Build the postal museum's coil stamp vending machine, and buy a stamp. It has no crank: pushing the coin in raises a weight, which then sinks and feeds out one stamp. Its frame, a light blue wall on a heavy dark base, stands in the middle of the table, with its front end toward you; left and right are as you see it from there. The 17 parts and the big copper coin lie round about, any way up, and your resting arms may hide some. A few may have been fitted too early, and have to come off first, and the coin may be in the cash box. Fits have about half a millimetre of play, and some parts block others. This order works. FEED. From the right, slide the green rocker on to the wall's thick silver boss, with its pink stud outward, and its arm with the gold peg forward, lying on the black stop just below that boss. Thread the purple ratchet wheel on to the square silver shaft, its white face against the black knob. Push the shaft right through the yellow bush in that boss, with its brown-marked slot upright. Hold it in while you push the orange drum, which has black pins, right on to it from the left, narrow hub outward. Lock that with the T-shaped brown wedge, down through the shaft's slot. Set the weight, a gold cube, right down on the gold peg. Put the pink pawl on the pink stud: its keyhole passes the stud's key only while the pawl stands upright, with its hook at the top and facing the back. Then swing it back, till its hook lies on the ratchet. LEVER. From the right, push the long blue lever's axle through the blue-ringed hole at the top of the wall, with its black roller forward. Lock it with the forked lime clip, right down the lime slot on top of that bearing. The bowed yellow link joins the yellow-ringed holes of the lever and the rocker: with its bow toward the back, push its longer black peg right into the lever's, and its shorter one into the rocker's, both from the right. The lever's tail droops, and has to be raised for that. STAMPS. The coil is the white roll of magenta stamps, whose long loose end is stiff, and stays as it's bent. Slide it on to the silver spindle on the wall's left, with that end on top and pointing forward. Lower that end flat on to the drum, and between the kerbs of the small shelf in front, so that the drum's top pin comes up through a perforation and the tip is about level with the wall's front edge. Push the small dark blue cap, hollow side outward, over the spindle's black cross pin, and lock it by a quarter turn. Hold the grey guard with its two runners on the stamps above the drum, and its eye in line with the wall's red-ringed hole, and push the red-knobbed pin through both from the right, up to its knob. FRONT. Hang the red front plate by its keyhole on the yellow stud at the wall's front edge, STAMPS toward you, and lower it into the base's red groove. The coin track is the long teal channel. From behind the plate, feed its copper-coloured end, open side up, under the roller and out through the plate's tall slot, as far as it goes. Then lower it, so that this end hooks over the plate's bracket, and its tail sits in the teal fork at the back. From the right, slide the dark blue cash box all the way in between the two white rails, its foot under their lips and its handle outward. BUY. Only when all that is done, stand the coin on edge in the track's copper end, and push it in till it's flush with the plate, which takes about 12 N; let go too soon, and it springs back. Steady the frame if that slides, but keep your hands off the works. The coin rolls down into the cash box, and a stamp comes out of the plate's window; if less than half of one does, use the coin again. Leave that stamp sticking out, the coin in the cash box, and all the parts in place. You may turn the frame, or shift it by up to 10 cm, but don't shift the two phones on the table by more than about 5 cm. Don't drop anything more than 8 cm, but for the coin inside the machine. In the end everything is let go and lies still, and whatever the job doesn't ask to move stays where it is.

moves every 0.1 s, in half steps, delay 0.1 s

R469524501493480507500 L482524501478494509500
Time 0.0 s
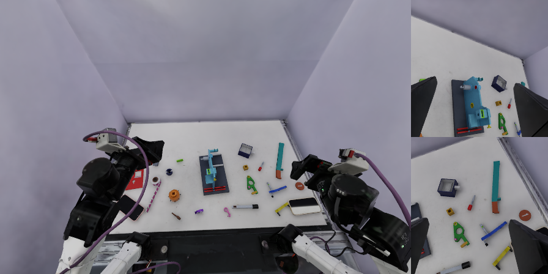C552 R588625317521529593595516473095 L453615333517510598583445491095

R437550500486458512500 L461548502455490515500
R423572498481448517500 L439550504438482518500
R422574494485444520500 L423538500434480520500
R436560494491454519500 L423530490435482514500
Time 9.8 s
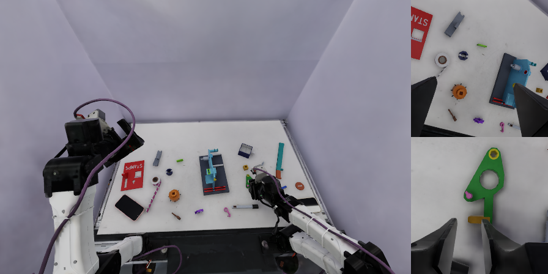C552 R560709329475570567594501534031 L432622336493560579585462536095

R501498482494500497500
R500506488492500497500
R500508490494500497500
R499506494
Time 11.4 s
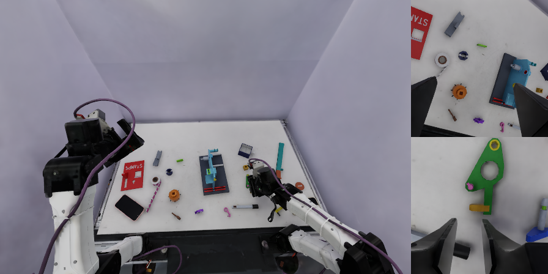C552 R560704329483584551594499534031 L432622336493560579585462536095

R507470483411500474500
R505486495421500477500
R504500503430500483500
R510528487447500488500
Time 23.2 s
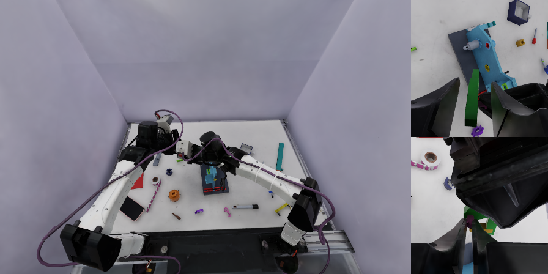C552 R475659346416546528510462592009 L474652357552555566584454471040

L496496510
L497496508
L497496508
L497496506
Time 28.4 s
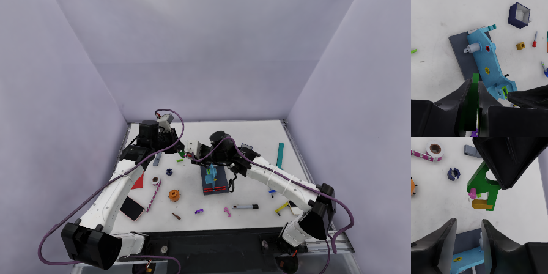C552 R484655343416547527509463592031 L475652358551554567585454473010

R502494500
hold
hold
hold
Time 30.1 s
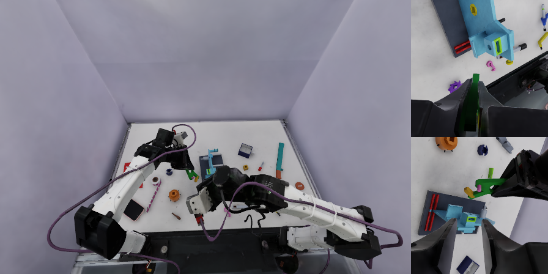C552 R498653307433570525461438568031 L487672337561575526579440487010

R526642500561488445500 L563576433448508471491
R507604517546492465500 L547538461467506479491
R493582531532498479500 L531516481480504485491
R484544534520502491500 L523504494487502490491
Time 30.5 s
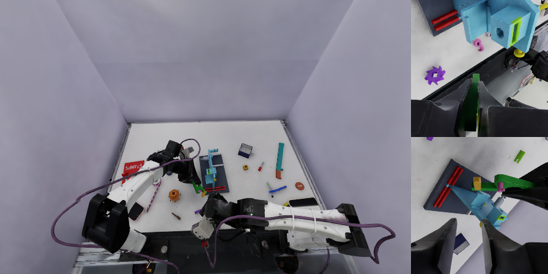C552 R505677304454581537437441550031 L493684327570571507572430499010

R482524523515502496500 L519504495491502494491
R489508518510504500500 L515506494490502496491
R492504515508504499500 L513508494490502496491
R496508514507504497500 L511508494492502499491
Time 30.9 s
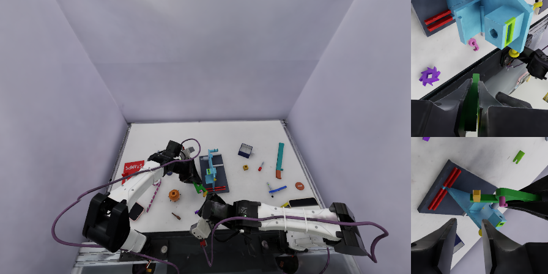C552 R503680305454579540435439546031 L495684327572569506570428500010

R498508514507504495500 L509504495
R498510512507504495500 L505500497
R499508508505504497500
R499502504
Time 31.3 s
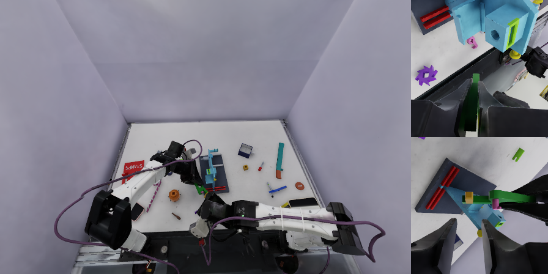C552 R503681307456579542435439546031 L496685326572569503569428502010

hold
hold
hold
hold
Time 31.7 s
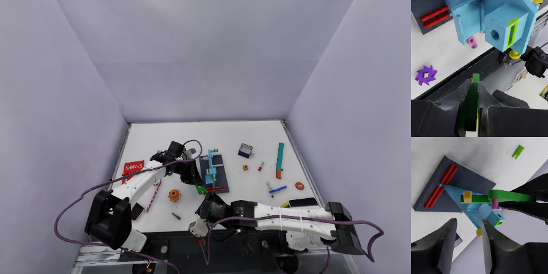C552 R503681308456579544435439545031 L496685326572569503569428502010

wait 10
R491512507498498502500
R484524512497496504500
R477532515495496503500
R479528515496496501500
R477522515498494502500
R480516513499494504500
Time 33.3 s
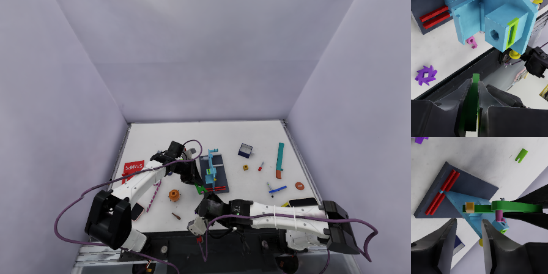C552 R501685309456579542436439547031 L496684326572569503569428502010

R482516513501494504500
R486514510
R489516508500496500500
R488514510
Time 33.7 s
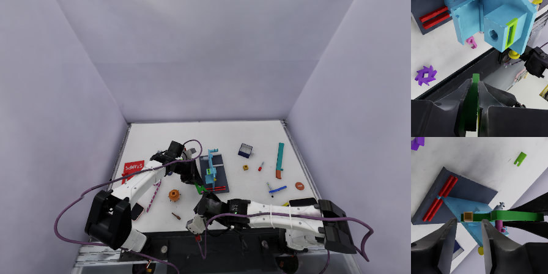C552 R499687310455579542436438546031 L496684326572569503569428502010

R490518511500496498500
R492518511
R495514507
R495508505
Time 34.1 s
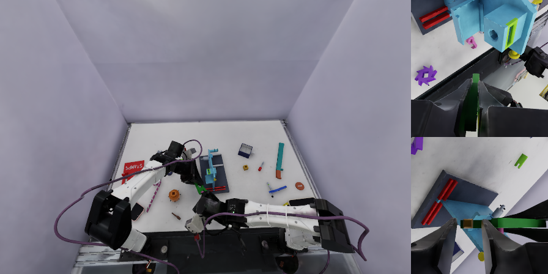C552 R498689311455579542436439547031 L496684326572569503569428502010

R495504505
R497504506
R497504506
R497504506
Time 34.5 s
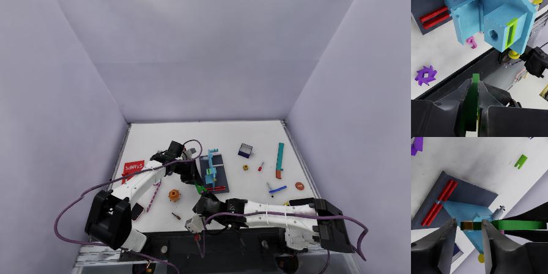C552 R498689311455579542436439546031 L496684326572569503569428502010

R499504504
R500504502
hold
hold
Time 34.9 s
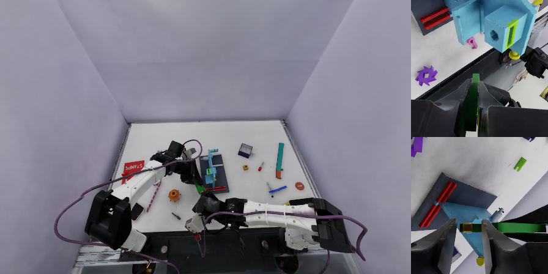C552 R498690311454579541435439545031 L496684326572569503569428502010

R502500502500502498469
R502500502500502498469
R504500503500502498481
R502496502500502500492
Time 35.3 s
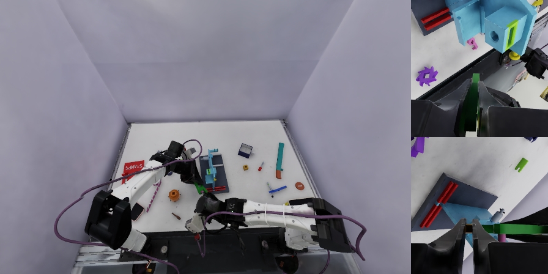C552 R498691311455579541435439545010 L496684327572570504570428502010

R502496502500502500491
R502496502500502500491
R502496502
R502496502
R502496502
R502496502
R502496502
R500496502
R500496502
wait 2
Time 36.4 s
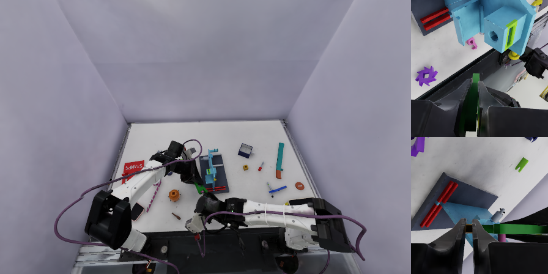C552 R498690311455580541434440545010 L496684327572569504569428502010

hold
L500500500
hold
L500500500500500500524
L500500500500500500524
L500500500500500500522
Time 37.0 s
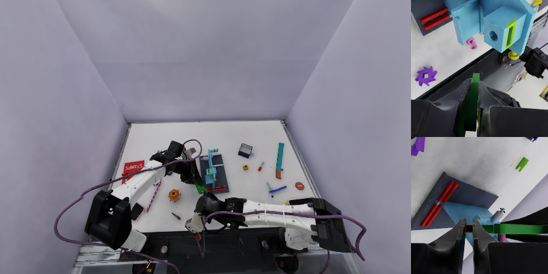C552 R498690312456580541434440546010 L496684326572569503569428502021

R495498493
R494498489 L501498504
R494498489 L501498504
R493498491 L501498504
R495498493 L501498504
R495498493 L501498504
R497498493 L493492503
R497498493 L484486499500500500500
R497498495 L472476498
R497498495 L464466496
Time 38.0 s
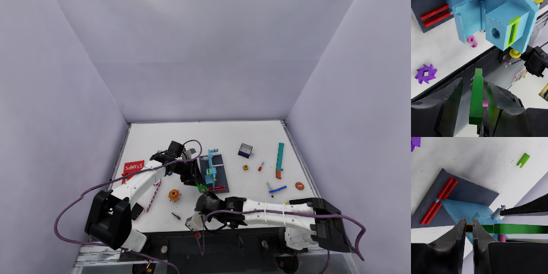C552 R498690313456580542435440546010 L496684326572570502569428503033

L457456501
L455454501504500501500
L468466497
L477482492
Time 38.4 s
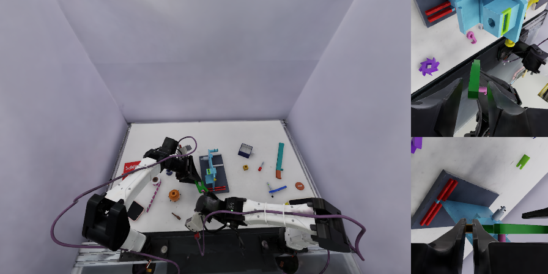C552 R498690312456580542435440546010 L491679327572569504569428503033

L487492490
L491496492
L492496497
L492494497
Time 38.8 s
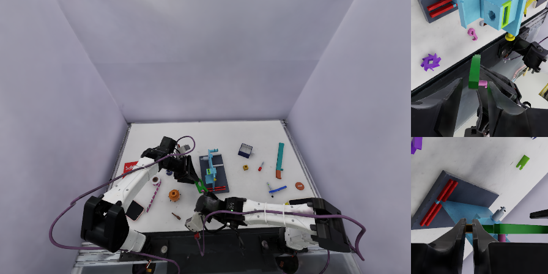C552 R498690312456580541435440546010 L490678326572570503570428502033

L494494499
L494494501
L498496502
hold
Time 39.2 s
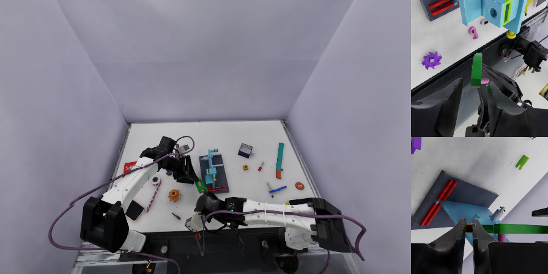C552 R498690312455579541435439546010 L489677326572570503570428502033

hold
hold
L480490501506498503500
L459478504509496508500
L433468514524490516500
